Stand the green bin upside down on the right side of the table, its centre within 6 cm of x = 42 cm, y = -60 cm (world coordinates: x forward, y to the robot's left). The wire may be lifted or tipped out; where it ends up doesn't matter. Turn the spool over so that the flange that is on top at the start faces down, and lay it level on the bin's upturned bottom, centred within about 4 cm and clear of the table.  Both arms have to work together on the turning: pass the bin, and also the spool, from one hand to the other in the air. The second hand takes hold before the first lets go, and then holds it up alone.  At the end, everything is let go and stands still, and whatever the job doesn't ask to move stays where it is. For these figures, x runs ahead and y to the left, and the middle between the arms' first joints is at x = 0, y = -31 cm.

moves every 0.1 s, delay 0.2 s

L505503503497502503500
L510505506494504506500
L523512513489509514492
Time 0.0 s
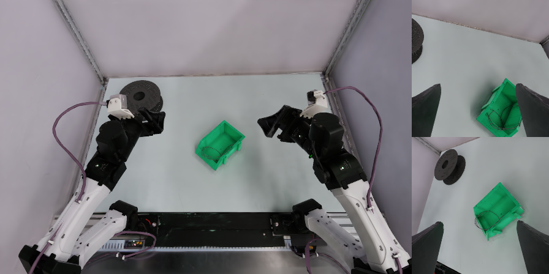C559 R539660362460527587581556520088 L445665375524512596589458483088

L534513518485514520492
L546517519482521525487
L551523517480525528492
L552531512478528530487
L553536507478530530492
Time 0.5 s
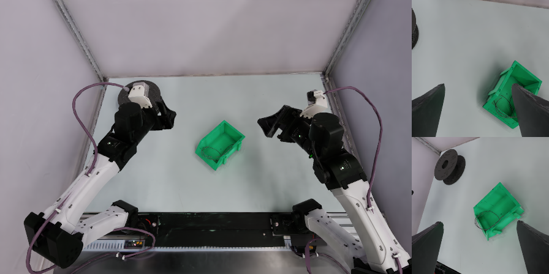C559 R539660362460527587581556520088 L457675384531540586594474478074

L551543501478532530487
L549548495477533529492
L546551491478532527487
L544552489479531525492
L536550490483526519493
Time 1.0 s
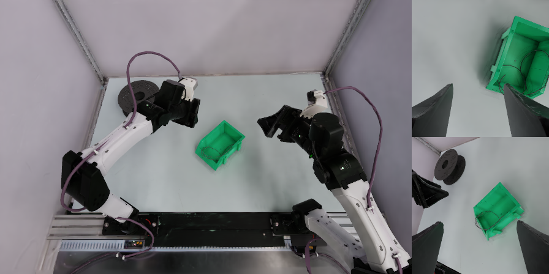C559 R539660362460527587581556520088 L478694389536575555586496449057

L529547492487521514500
L518533496493514508500
L514519501497509503500
L511502503500506499500
L510493504502504497500
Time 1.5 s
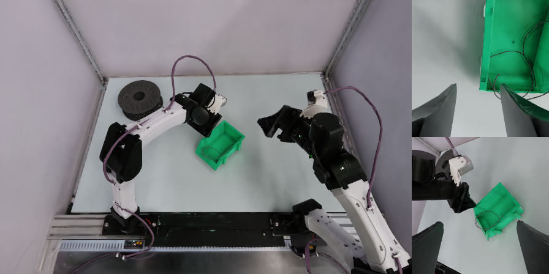C559 R539660362460527587581556520088 L487714387529590532574501433051

L511490504503504497500
L510490504503503497500
L510490504503503497500
L510489504503503497500
L510490503502503497500
L508493502501502498500
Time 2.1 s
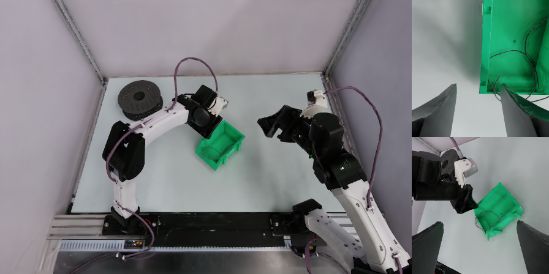C559 R539660362460527587581556520088 L488716387529591531572501431051

L504498500
hold
L498504499
L498503499
L498503499
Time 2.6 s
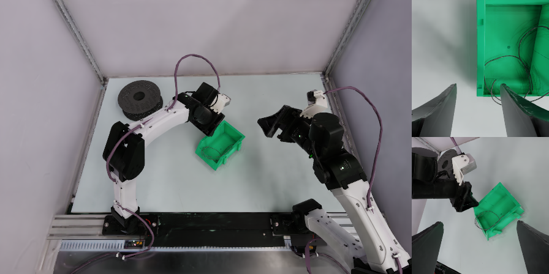C559 R539660362460527587581556520088 L491713388532589532571500429051

L498502499
L498501499
L498501499
L498501499
L498501499
hold
L501506501501500500500
L503512502
L507522506502500499500
L510531508502501499500
L510530507
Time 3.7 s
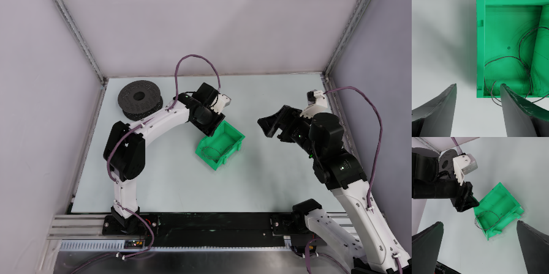C559 R539660362460527587581556520088 L491714388532589533571500429051

L511526508
L511519508503501498500
L510516508503500498500
L508515506503500498500
L507514504
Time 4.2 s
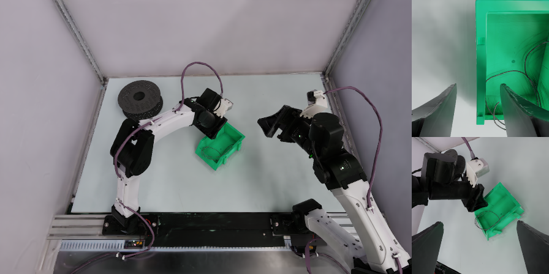C559 R539660362460527587581556520088 L493723391532589533571500429051

L505512502
L505511502
L505511502
L505513502
L505512502
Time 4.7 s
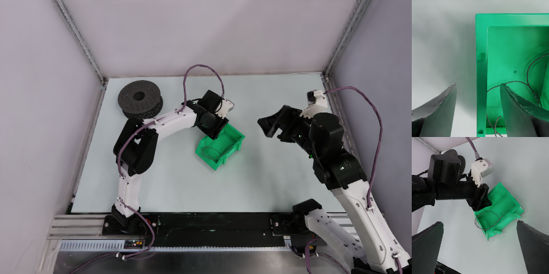C559 R539660362460527587581556520088 L495727393533588534570501429051

L504509502
L503505501
L503502501501500500460
L503501501501500499460
L502501501501500500462
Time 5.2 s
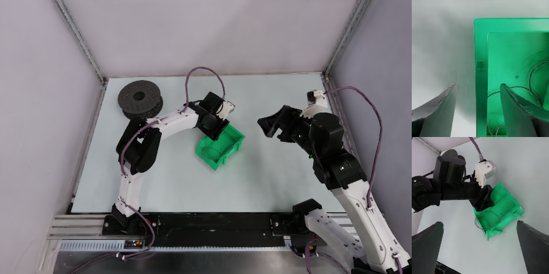C559 R539660362460527587581556520088 L496730393533588533570501429045

L502501501501500500488
L502501501501500500492
L502501501501500500492
L502501501501500500492
L501501501
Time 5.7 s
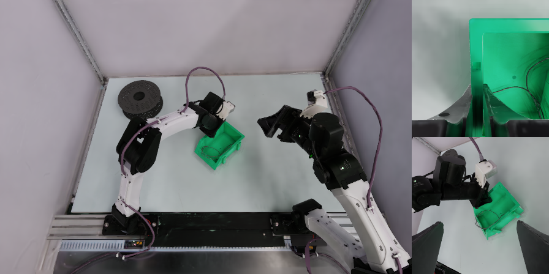C559 R539660362460527587581556520088 L496730393533588533570500429009

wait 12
L497496498
L495491496
L491479491
L486467487
R498501498502497499500 L488459482497498495492
R496502497505495498500 L490451480495497491492
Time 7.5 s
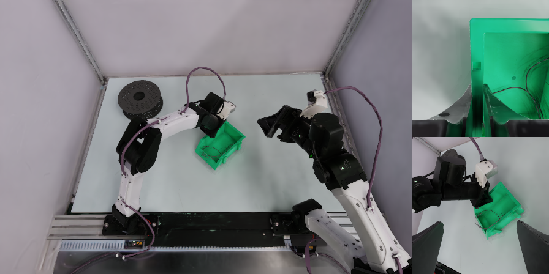C559 R539660362460527587581556520088 L497729392534588534570500428009

R491504494509491495492 L504455482489495481492
R488505493514488493492 L517460485484493473492
R485501492519485492487 L527468486477492466492
R481499490523482491493 L533470489474492462492
R479497489526481491489 L537466490471494459492
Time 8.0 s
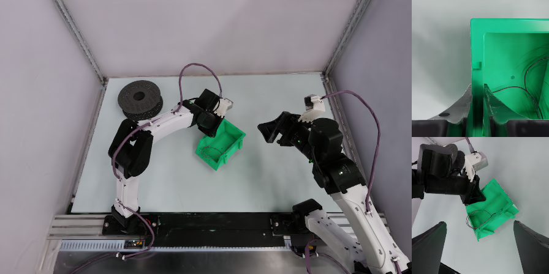C559 R538664359455524586581550529079 L498722388545585527572483433009

R479496488527481491493 L537465489469496458492
R480495488529481491488 L532463487466499459492
R481494487529482491493 L527459486465501459492
R482494487530483491489 L519452485464505461492
R481493485530483492493 L512447484464508462492
